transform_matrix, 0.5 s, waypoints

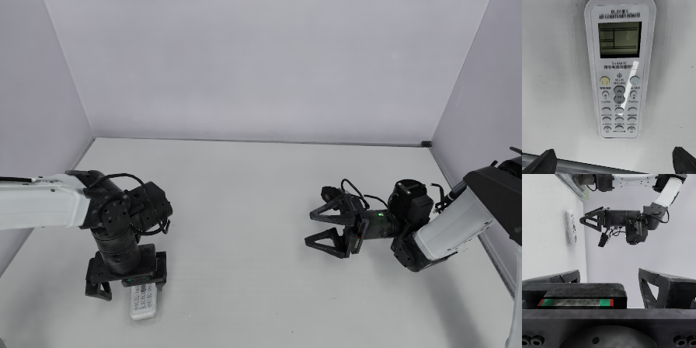R 274 -106 151, -13 99 1, 1 0 100, 76. L 183 238 71, -2 2 -100, 22 -98 -2, 87. Camera -165 1 671, 76 0 -66, 1 -100 2
right matrix: -0.992 0.007 -0.125 0.274 -0.126 -0.005 0.992 -0.106 0.006 1.000 0.005 0.151; gripper: 0.076
left matrix: 0.976 0.218 -0.023 0.183 0.219 -0.976 0.016 0.238 -0.019 -0.021 -1.000 0.071; gripper: 0.087

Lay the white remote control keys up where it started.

right matrix: -0.992 0.006 -0.125 0.274 -0.126 -0.005 0.992 -0.106 0.006 1.000 0.006 0.152
left matrix: 0.977 0.211 0.015 0.191 0.212 -0.977 -0.027 0.231 0.009 0.030 -1.000 0.086; gripper: 0.088
